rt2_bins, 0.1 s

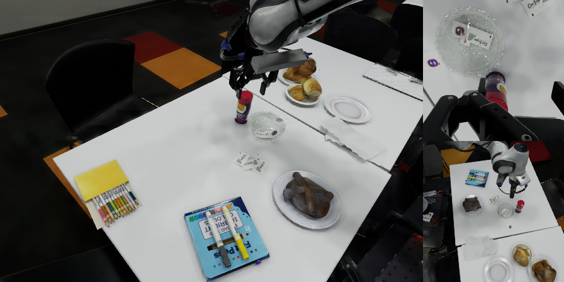R 673 21 172, 2 -3 -100, 28 96 -3, 78. Camera 237 518 618, 54 -45 -71, -58 -81 7

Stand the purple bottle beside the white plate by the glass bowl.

0 134 123 129 128 129 128 34
